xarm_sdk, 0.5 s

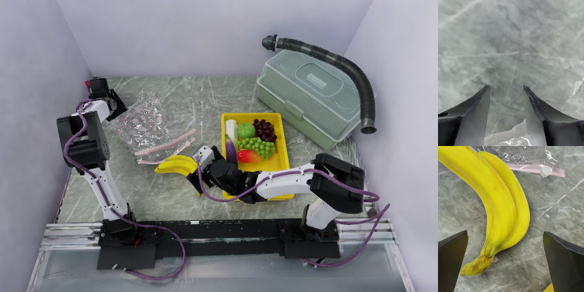R 199 67 97, 62 67 -41, 76 -64 10, 87. L 489 412 54, 64 19 -74, 51 -83 22, 40. Camera -206 22 942, 51 -2 -86, -2 -100 1
right.set_servo_cartesian([199.4, 67.3, 97.0, 165.6, -65.2, 63.0])
right.set_gripper_position(841)
left.set_servo_cartesian([489.2, 412.0, 53.9, 163.2, -39.1, 42.4])
left.set_gripper_position(381)

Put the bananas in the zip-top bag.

right.set_servo_cartesian([221.9, 90.1, 61.4, 160.7, -57.6, 70.2])
right.set_gripper_position(846)
left.set_servo_cartesian([489.2, 412.0, 53.9, 163.1, -39.2, 42.4])
left.set_gripper_position(385)
